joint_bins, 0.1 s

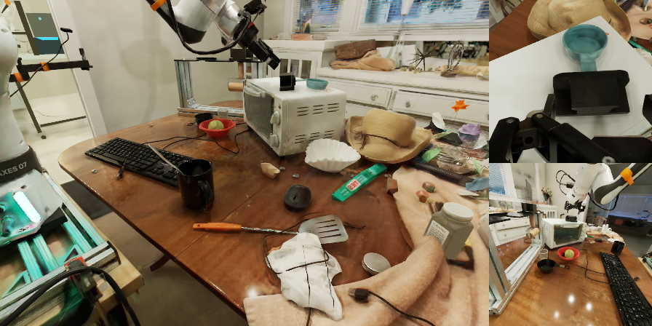R joints 30 23 -39 -110 -52 149 -82, 708 -164 274, 39 -65 -65, -86 -51 -2, 84. Camera 15 -639 366, 65 59 -47, 67 -75 -2

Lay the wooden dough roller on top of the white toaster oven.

125 128 135 138 155 116 131 254
